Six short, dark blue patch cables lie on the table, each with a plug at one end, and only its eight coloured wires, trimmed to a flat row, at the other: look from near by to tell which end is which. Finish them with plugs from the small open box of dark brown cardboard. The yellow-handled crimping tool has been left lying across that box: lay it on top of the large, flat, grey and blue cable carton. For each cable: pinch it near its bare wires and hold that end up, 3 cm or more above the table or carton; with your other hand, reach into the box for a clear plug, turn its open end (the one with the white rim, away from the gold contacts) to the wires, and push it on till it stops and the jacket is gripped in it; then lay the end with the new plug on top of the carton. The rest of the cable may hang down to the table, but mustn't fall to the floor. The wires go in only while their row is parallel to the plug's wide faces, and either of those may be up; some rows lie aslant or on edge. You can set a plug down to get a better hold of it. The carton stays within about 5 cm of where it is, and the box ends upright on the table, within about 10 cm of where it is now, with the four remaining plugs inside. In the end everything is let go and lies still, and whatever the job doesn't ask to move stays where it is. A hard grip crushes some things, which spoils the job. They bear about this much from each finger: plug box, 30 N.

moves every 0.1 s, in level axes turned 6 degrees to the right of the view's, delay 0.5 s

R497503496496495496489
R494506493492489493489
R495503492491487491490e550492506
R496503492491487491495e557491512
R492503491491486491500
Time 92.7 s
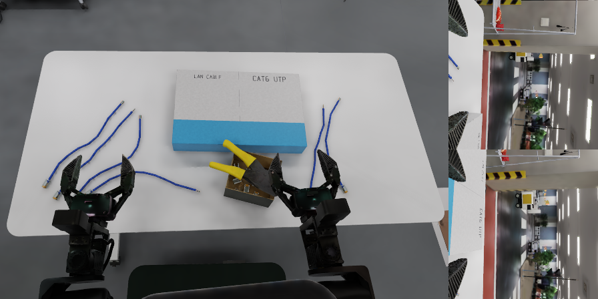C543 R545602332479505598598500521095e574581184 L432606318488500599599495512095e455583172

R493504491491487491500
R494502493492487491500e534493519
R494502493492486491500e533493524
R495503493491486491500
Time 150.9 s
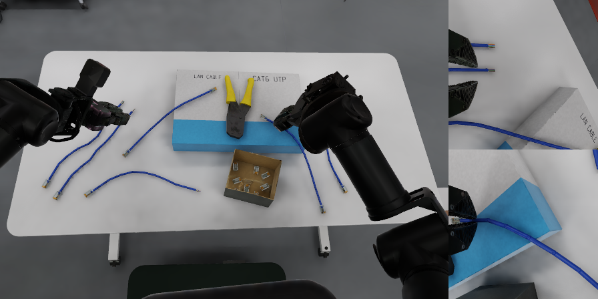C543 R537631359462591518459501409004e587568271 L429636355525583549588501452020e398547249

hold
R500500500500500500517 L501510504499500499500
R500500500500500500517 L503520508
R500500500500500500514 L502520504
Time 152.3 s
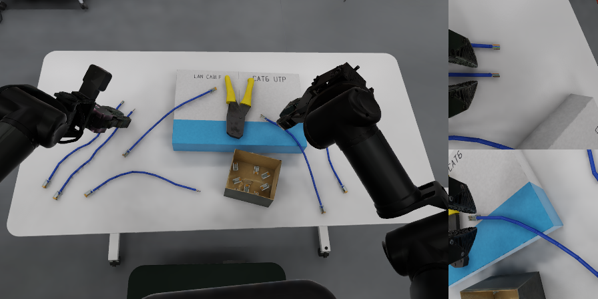C543 R537619355463591516463501407020e591565272 L428645358526584548588499453015e403551253

R487500471500482494500 L504487496501503503497
R487500473500483494500 L508473494502506506497
R492499483500489496500 L509472500503505504497
R492501481500489496500e506486507 L511471501504505504497
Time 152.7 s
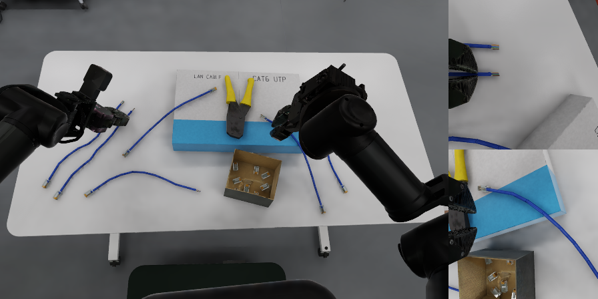C543 R531618343468594507487503401020e596562272 L428645358526583549588500453005e402550252

R490502477500486495500e506484509 L511468497505507506497
R492501481500489496500 L511471500505506505497
R491506479500489497500 L513476498505507506497
R488511474500487496500 L517475494506509509497
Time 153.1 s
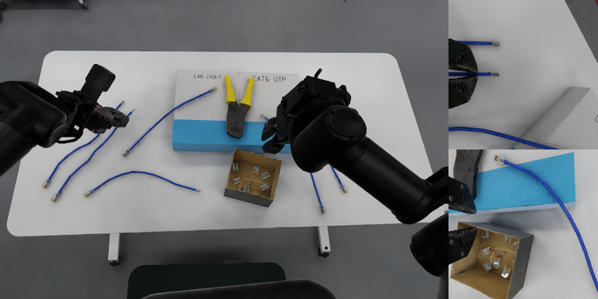C543 R526618333474596500510503401020e598558274 L431639356524584548586505448005e399548251

R489510477500489496500 L517478496505508507497
R494504489500495498500e500491506 L521481495506509508497e498499498
R499500498e503489506 L522483492507511511497e498500498
R502499501 L532483490508513511497
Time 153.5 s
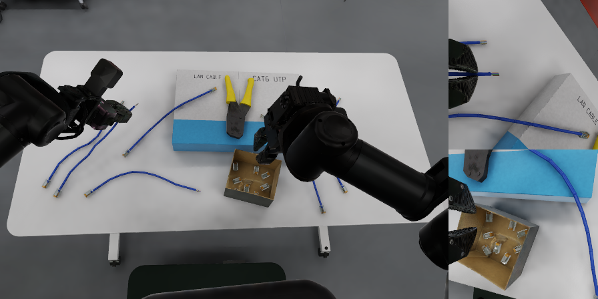C543 R523619325479598497526502403020e599555276 L434630354521584550580514442005e396544249

L531486489508513511497
L532488488507514511497
L532488488507514512497
L532487489508513512497
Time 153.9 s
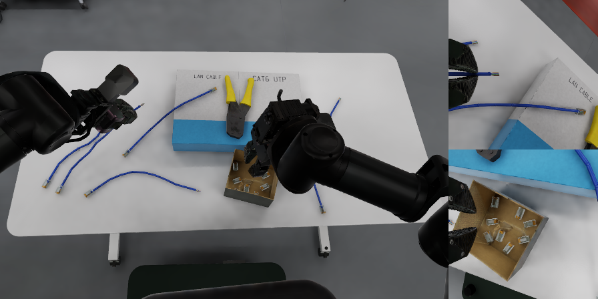C543 R520622319483598495535501406020e598554277 L442622351517582554569530434005e394542248

L533488488508513511497
L521492493505508507497
L519493494504508506497
Re502495502 L517491495505508507497
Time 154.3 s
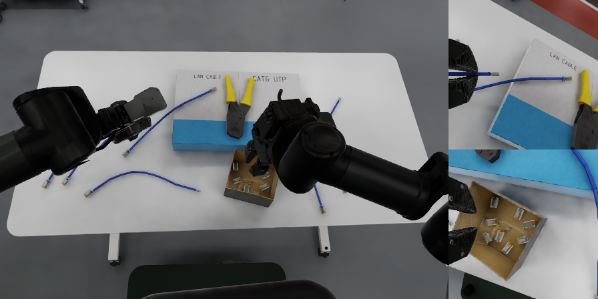C543 R520622319483598495535501406020e598553278 L453618346513579560549547427005e395542249

Re502495502 L521492493505509507497
L513495497503505504497
L511495497502504503497
L510494498503504504497
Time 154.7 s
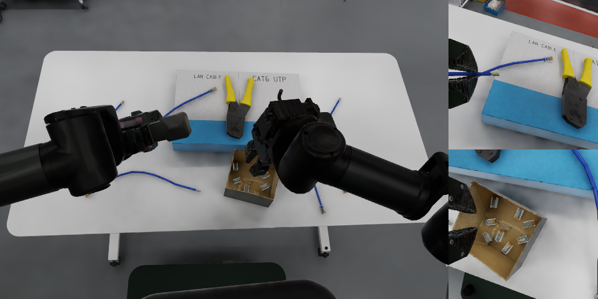C543 R520622319483598495535501406020e598553278 L461615342512576564533558426005e397541252

L511494498503505503497
L509495498502504503497
L508495498502503503497
L510495498503503502497
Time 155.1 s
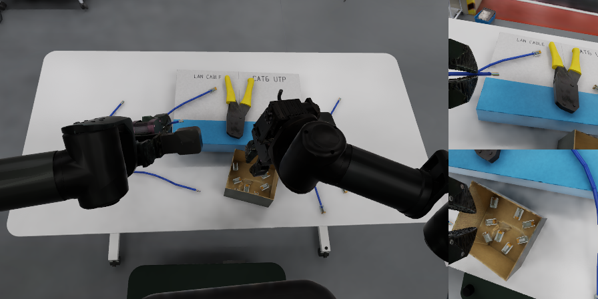C543 R520622319483598495535501406020e599552278 L467613340511574566522563425005e399540255

L509495499503503502497
L507497499502503502497
L505497500
L502497501
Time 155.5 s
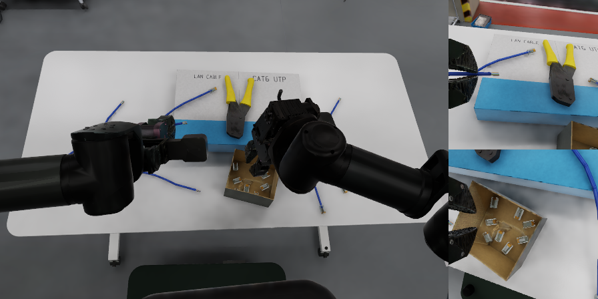C543 R520622319483598495535501406020e599552278 L470612339511573567515566426005e401540257

L502497501
L502497501
L502498501
L501498501
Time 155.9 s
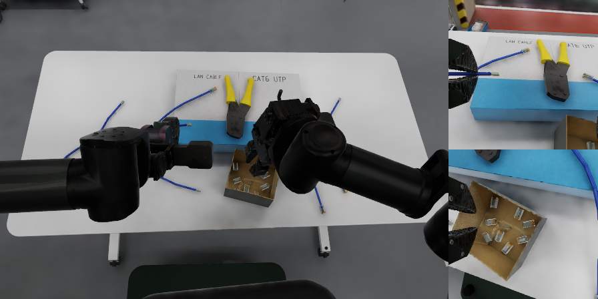C543 R520622319483598495535501406020e599552278 L472612338511572569511568427005e402540258

L501498501
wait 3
R498511498
R496521496
R495532494
R494536496
R495536496
R495534496e490520490
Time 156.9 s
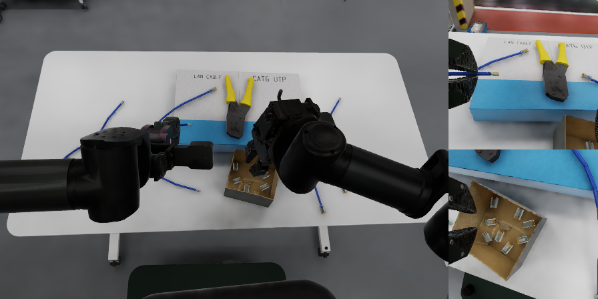C543 R520623320483598495534502406020e598553278 L473611338512571569511568428005e402539258

R496524497e492517491
R497516496
R497510500 Le500494503
R498510500 Le500493503
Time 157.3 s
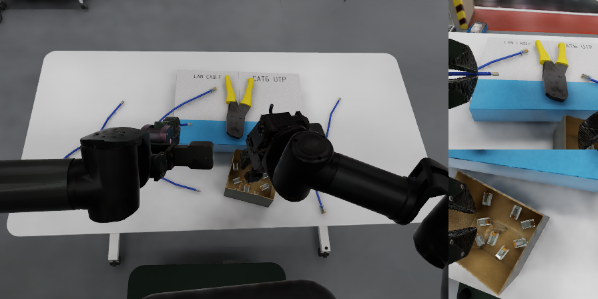C543 R517636318483598495535501406020e596557276 L473611338512571569511568428005e402539258

R499507500500500500480 L498501501
R500503499500500500480 L498502500
R499501500500500500486 L499503498
R499501500500500500489 L499502499
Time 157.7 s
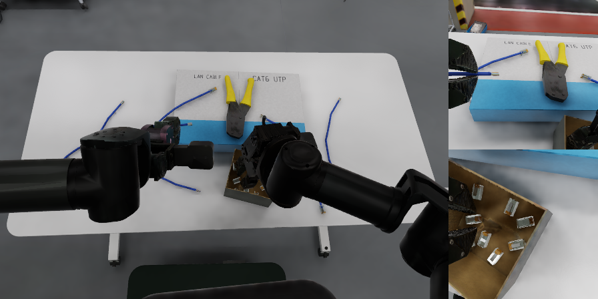C543 R516643317483598495535501406020e593562274 L473611338512571569511568428005e402539258

R500501500500500500489
R500501500500500500489
hold
hold
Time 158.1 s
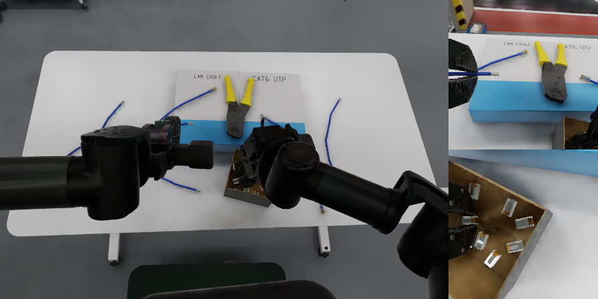C543 R516645317483598495535501406012e593563273 L473611338512571569511568428005e402538259

R502486501
R505471501
R504469504
R504469505
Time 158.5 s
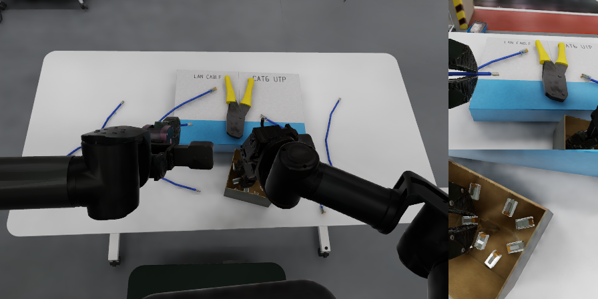C543 R516645317483598495535501406012e593562274 L473611338512571569511568428005e402538259

R505466503
R503469505
R499470508500500502490
R495468511
R496474512500500502490 Le500494503
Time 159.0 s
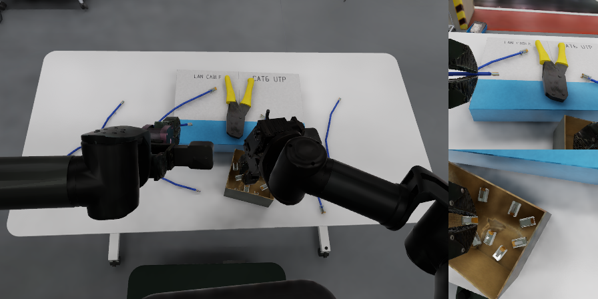C543 R518635317483598494535500406012e595559275 L473611338512571569511568428005e402538259

R486487516499499504490 Le500493503
R479496522497499505490 L500498502
R474496527497499506490
R474495528497499506490
